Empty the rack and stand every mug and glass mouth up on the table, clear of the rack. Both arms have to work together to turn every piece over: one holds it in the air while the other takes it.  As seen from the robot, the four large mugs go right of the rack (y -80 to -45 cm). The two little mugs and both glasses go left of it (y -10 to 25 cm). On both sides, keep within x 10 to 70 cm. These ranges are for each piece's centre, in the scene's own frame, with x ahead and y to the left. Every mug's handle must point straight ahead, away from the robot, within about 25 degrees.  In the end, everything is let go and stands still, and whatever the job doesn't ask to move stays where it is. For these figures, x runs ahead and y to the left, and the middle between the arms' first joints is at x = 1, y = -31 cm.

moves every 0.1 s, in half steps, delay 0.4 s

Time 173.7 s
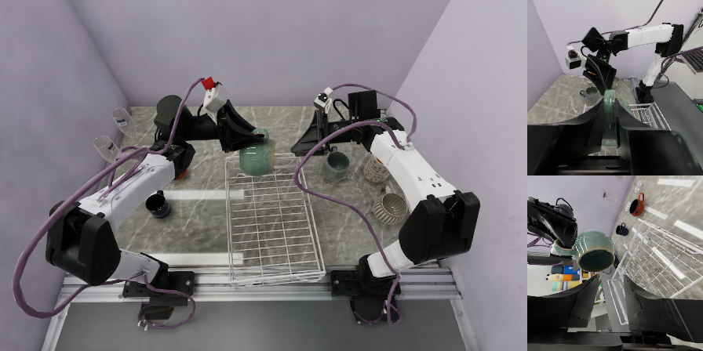C559 R527640350406531513533588535047 L506617346599490502501490401017

R443490485515508514500
R432486487516504512500
R433478493517502509500
R442482497514502508500
R460488503511504507500
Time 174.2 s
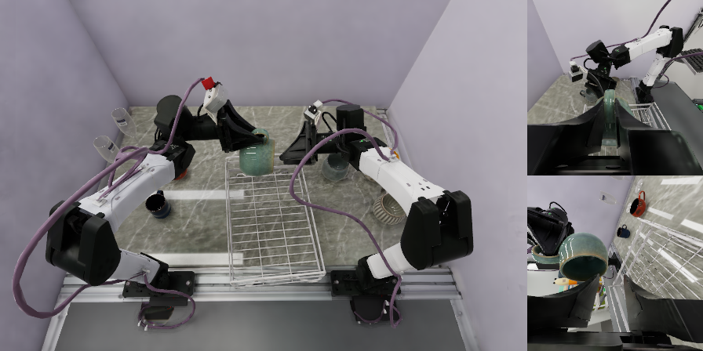C559 R518649347405526515530591529047 L506617346599490502501490401017

R468496505507504505500
R479496508506504503500
R486490508509502504500
R493486508509502504500
R496486509509502504500
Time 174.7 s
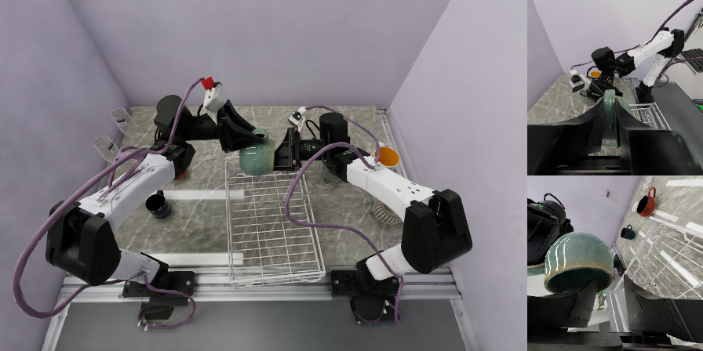C559 R508649344404524514527591532047 L506617346599490502501490401017

R496486509509502504500
R496486509509502504500
R497488506508502502460
R496490505505502501460
R498492504503500501466
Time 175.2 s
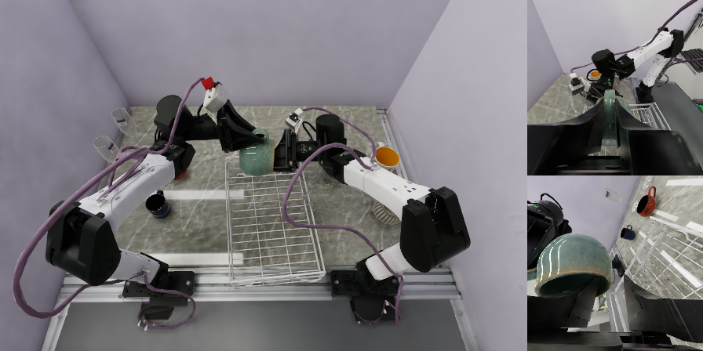C559 R507649344404523514527591533047 L506617346599490502501490401017

R498494501504500500490
R498494501505500501491
R498494501505500501491
R498494501
R498494501
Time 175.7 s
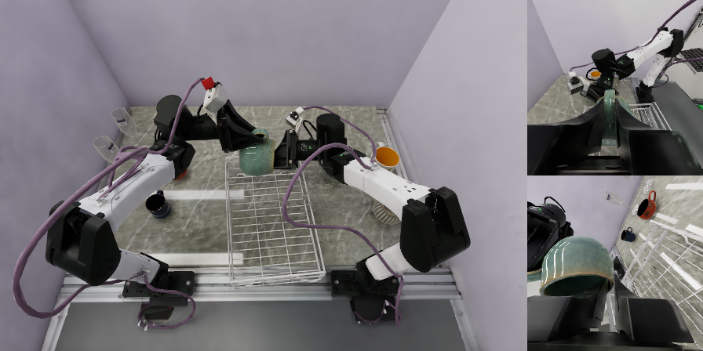C559 R506649345404523515526591533011 L506617346599490502501490400017

R498494501
R498494501
R498494501
R498494501
R498494501
R498494501
R498494501 L498502501499500498530
R498494501 L498502501499500498530
R497494499 L500502500499500498527
R500488496502496503492 L501510497
R501484495502496503492 L501516497493502504500
R501484495502496503492 L499516498493502504500
R501484495 L499516498493502504500
R519494493 L493510500493502504500
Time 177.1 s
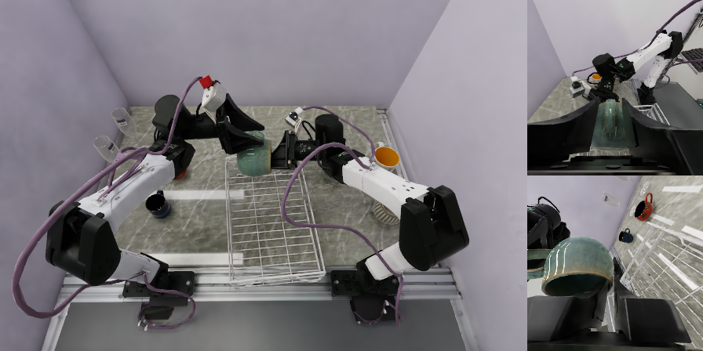C559 R506650346404524517528590534009 L506615346599488503502493400046

R535502493 L484504500493502504500
R562510508495508499492 L468488500495502503500
R585514522489520493492 L452474500
R590502543480536486492 L432458503499498503500
R583494551471546478492 L420444498501492502500
R575494553462554471492 L419454496500482504500
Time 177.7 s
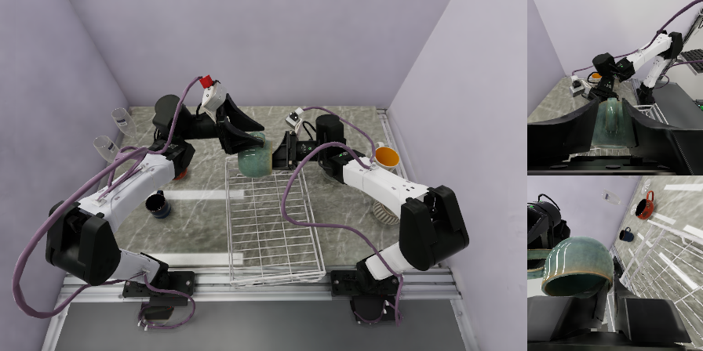C559 R509652346404524516528590533009 L505616347599489503502490400046

R576488560460560468492 L424472493497472506500
R586488552458564464492 L434500494493468511500
R596494541455568463492 L437522502490462515500
R604500523453568460492 L438548509488456519513
R609504508451566459492 L435568512485454522513
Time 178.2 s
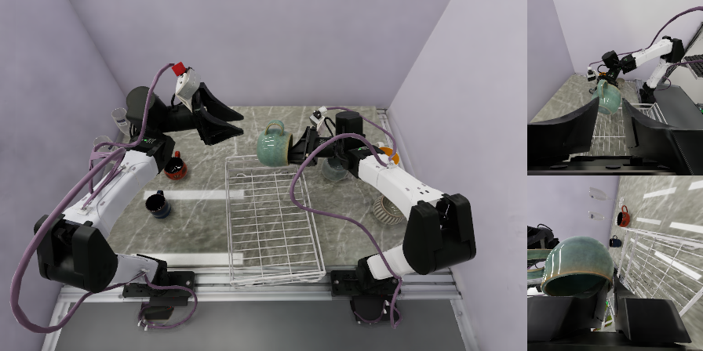C559 R522652356414538534544589511009 L491608349598489514513490401046

R615506491452564458492 L434584506485454525524
R620508476451564457492 L434592502484456528515
R622516459450560455492 L433598493484460532524
R624520443449558453492 L433600484483462535514
R623524428448554451492 L433604477483466538510
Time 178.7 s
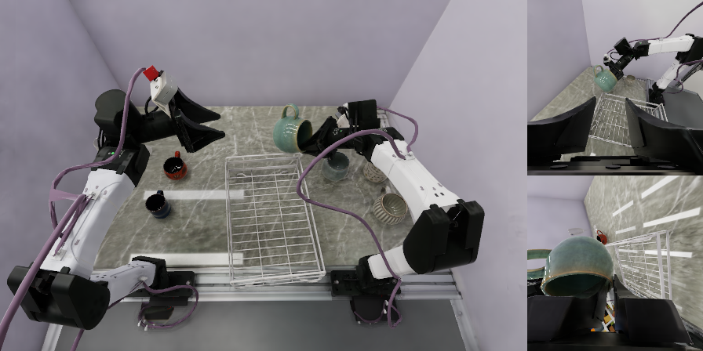C559 R537652363442566548560574470009 L480610347593498537537490408063

R623530417445552449492 L433608469483470538500
R619538403442546448492 L439604466482476536500
R615546391437542448492 L444598463481480534500
R606564380434536451492 L455584466483486531500
R598578374428530452492 L462576467486490527500
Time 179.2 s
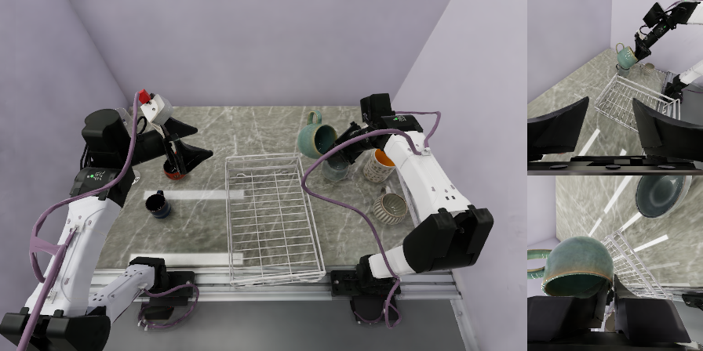C559 R555657357477590538560544433009 L469622344580516558560493420087

R581600365423522459492 L470562473487494521500
R568614354417516465492 L476552479490496518500
R552612368428510472492 L484538488493498511500
R540598386440506480492 L490528494495500507500
R531574419459504485492 L495522499
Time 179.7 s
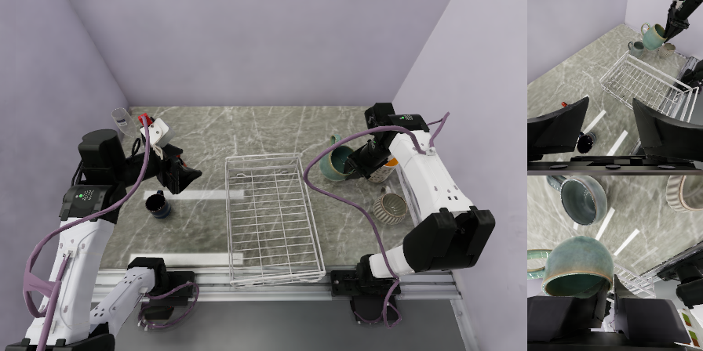C559 R569668343503599510552507415009 L461634337569533565569498427087

R525558448473502486492 L496518500
R524536463480502486492 L497516499
R524520465481502488492 L497514499
R523508461479502487492 L500512500
R524506454477502488492 L502506499
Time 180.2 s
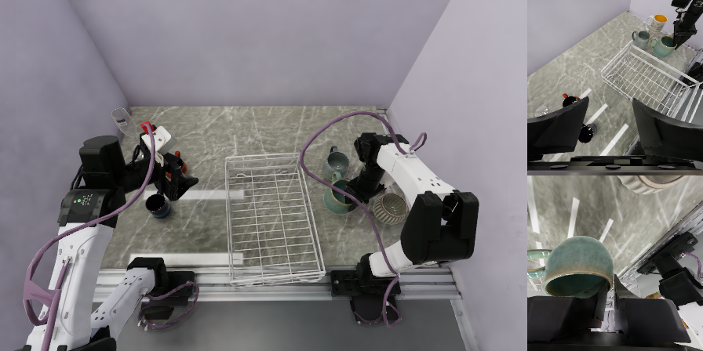C559 R573686329510598484550481415009 L459637336566537565570500429087

R524506449474502487492 L503504498
R524506449474502487492
R522504450475502489492 L503498498
R516500456477500493492 L504498500
R511494463483500494492 L503498498
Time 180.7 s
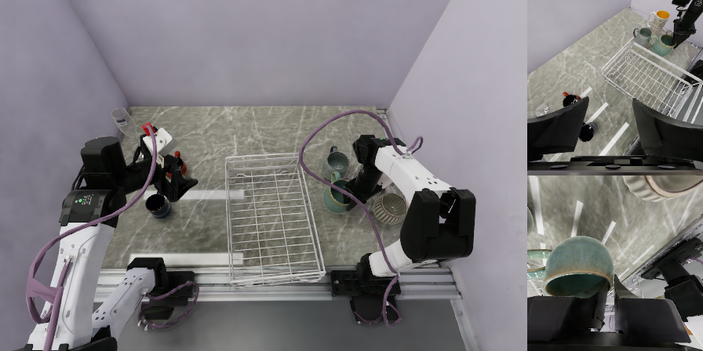C559 R573688332511599487549484414009 L459639336565539565570500429087

R504492472487500498492
R501494481491500501492
R498496489
R497498495
hold
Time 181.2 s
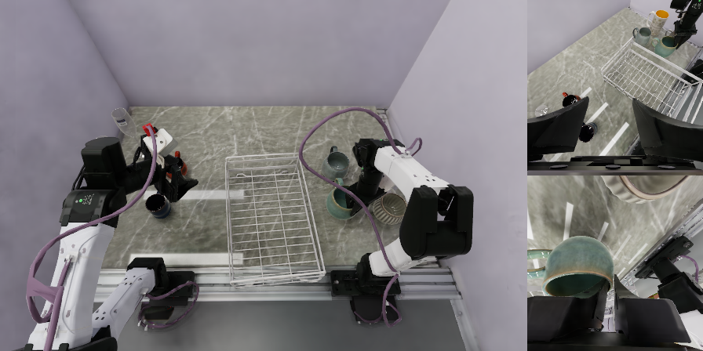C559 R576690327515596479547474416009 L459639336566539564570500428087

hold
hold
hold
R497510499504502500492
R496518498507504500492
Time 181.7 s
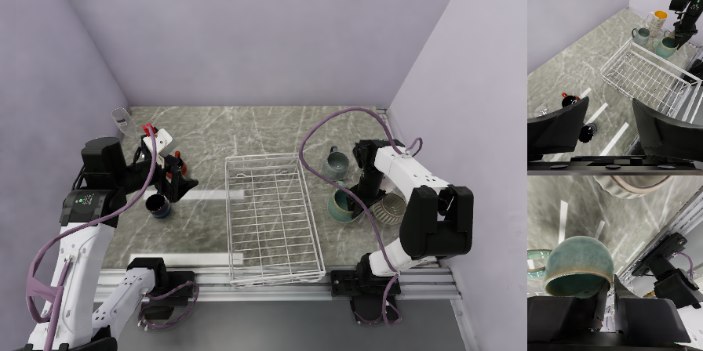C559 R576689325516596476547471417009 L459639336567538564569500428087

R495524499509506499492
R494522506514506501492
R493516516519506501492
R494514517521506500492
R494510517519506501492
R494510517517504502492
R494508517514502501492
R494508517513502502492
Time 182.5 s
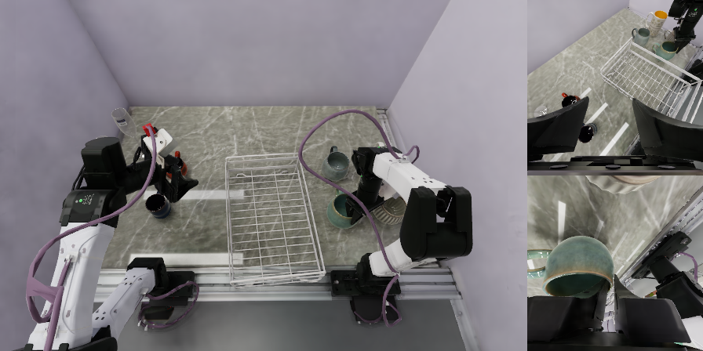C559 R576694322515596475544471415009 L459639336567538564569500428087

R495510519513502502492
R495512519513502502492
R495512519513502502492
R495510519511500503492
R494510517510500501492
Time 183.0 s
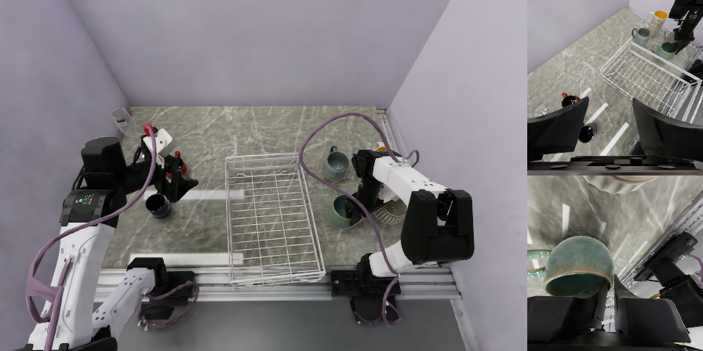C559 R576696322515596477543472414009 L459639336567538564569500428087

R494510517510500501492
R494510517510500501539
R496508516508500502539
R496506516508500502534
R497500506
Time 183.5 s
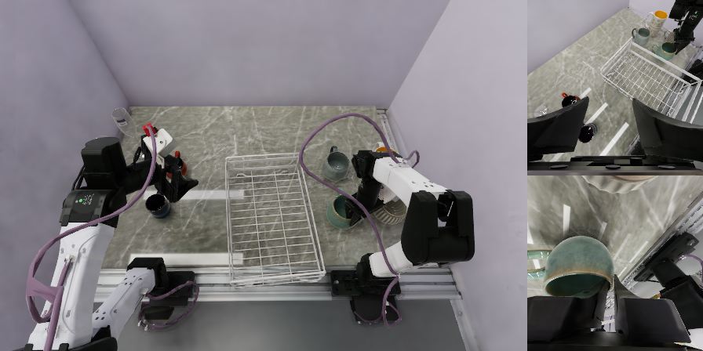C559 R576696322515596477543473414009 L459639336567538564569500428087

hold
R501498495
R500498493
R498482497
R497464499
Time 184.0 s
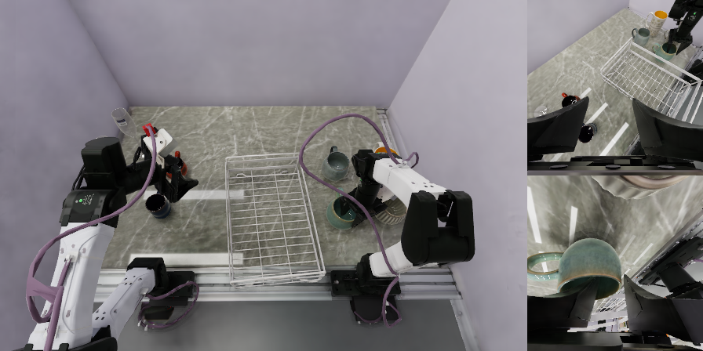C559 R575697325514598483543478412047 L459639336567538564569500428087

R491424505497500499514
R488388519500500500514
R485354518509500499523
R486340499513500499514
R494358469521502500523
R502382452528502500514
R507422449525502499510
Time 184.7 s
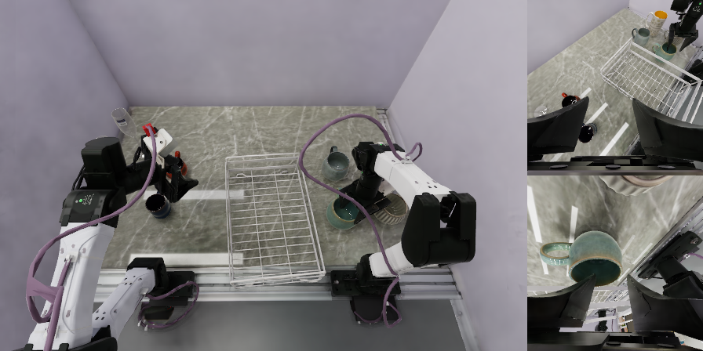C559 R574685329514598486543481412064 L459639336567538564569500428087

R507446461520502498500
R506470483511502498500
R504486495
R504494502
R505494504
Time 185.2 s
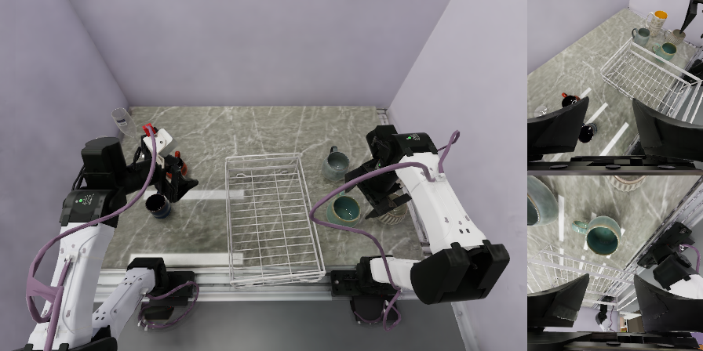C559 R573664323513599504543498410086 L459639336567538564569500428087

R505494504
R505494504
R503494505
R503494505
R504494507
R503496505
R504500502
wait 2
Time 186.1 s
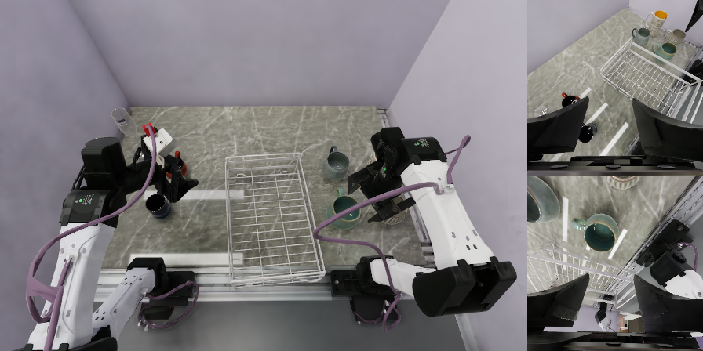C559 R573662322513599506542500409086 L459639336567538564569500428087

hold
hold
hold
hold
hold
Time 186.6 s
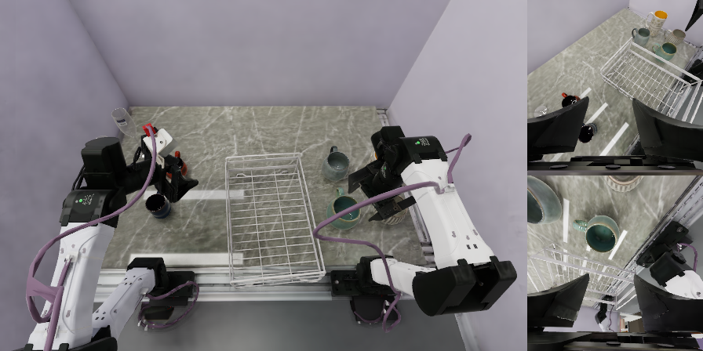C559 R573662322514599506542499409086 L459639336567538564569500428087

hold
hold
hold
hold
hold
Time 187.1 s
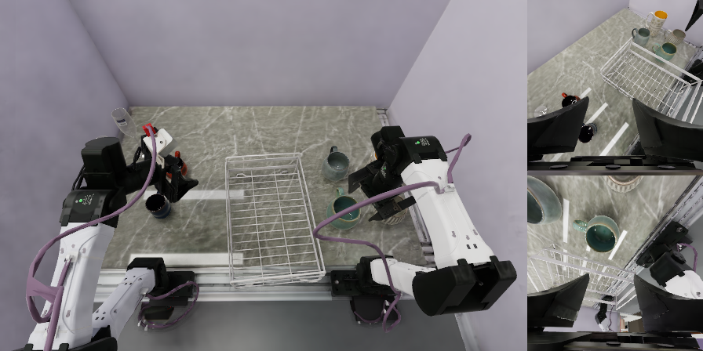C559 R573662322514599506542499409086 L459639336567538564569500428087

hold
hold
hold
hold
hold
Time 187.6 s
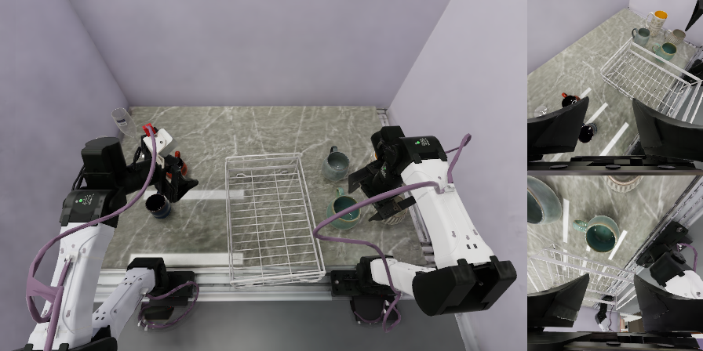C559 R573662322514599506542499409086 L459639336567538564569500428087

done
